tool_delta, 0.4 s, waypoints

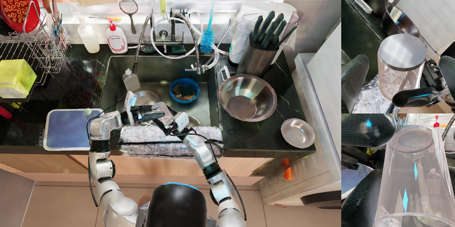R -55 722 395, -72 -13 68, 67 9 73, 57. L -66 708 399, 93 16 34, 36 -63 -69, 78. Camera 862, -2 88 48, 100 3 0

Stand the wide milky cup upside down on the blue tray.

R500500500499500500459 L500499512501500501501
